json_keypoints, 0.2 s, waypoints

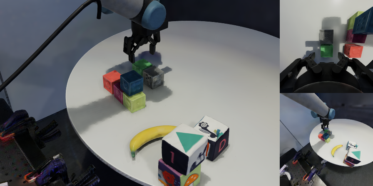R 684 150 84, 0 0 -100, -100 0 0, 85. Camera 40 -646 719, 49 62 -62, 78 -62 0
{"arm": {"points": [683.9, 149.4, 203.9, 736.8, 149.8, 84.1, 631.9, 149.6, 83.7]}}

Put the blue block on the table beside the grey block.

{"arm": {"points": [674.3, 138.6, 211.2, 727.0, 138.6, 91.3, 622.0, 138.8, 91.1]}}
